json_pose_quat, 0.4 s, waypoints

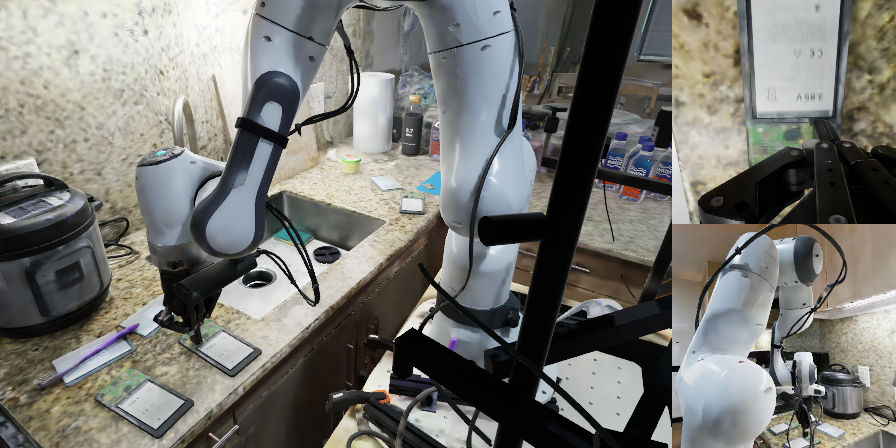R 425 225 23, 0 1 -100, 13 99 1, 0. Camera -89 639 577, 42 -78 -47, -88 -48 0
{"arm": {"position": [0.425, 0.225, 0.023], "rotation": [0.000, -0.063, -0.998, -0.003], "gripper": 0.000}}

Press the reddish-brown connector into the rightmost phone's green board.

{"arm": {"position": [0.425, 0.223, 0.063], "rotation": [0.003, -0.060, -0.998, -0.003]}}
